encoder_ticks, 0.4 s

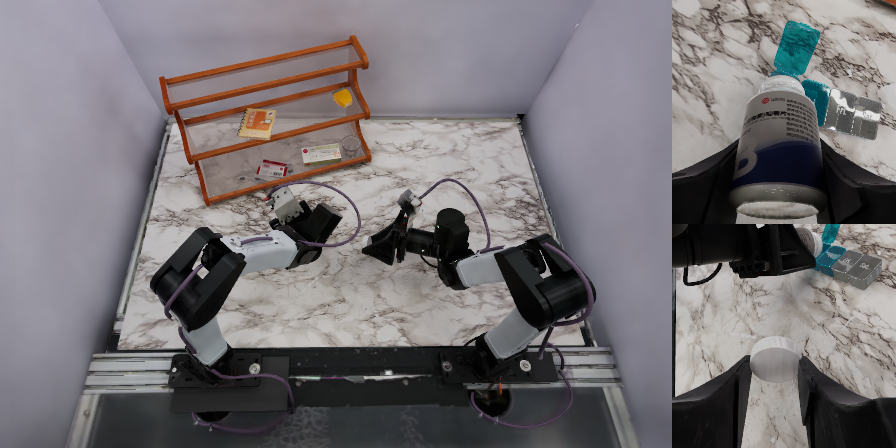R joints 22 94 24 57 -48 15, 270 -50 102, 33 93 -15, 83 -36 -42, 39. L joints -43 99 50 -7 -45 -66, 344 124 46, 76 26 -59, 48 -84 25, 49. Camera -155 47 962, 49 -2 -87, -1 -100 1
2299,3114,2317,2701,1504,2216,39,1561,3179,2617,1965,1533,1299,49

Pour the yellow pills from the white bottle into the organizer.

2299,3114,2317,2701,1504,2216,25,1610,3173,2709,1803,1663,1294,35
